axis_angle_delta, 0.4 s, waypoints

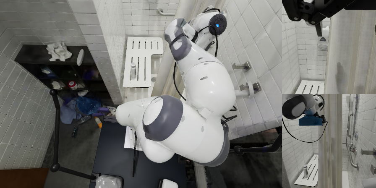R 485 -218 883, 78 8 -62, 10 -100 0, 88. Camera -223 -5 1390, 46 3 -89, 6 -100 0

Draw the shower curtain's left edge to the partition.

position: 8.9 0.4 0.0; rotation: -0.61 0.36 -0.71 0.2
